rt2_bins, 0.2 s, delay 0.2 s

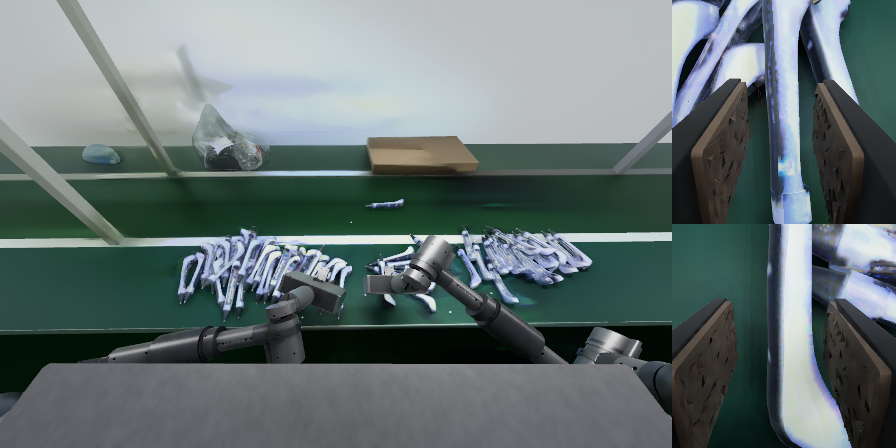R 429 -149 40, 42 1 -91, 0 -100 -1, 32. L 426 28 74, 60 -23 -77, -38 -93 -1, 23. Base. Camera 84 1 695, 69 0 -73, 0 -100 0

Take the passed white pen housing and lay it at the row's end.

0 127 128 126 128 128 128 154 128 128 128 128 128 128 178 128 128 128
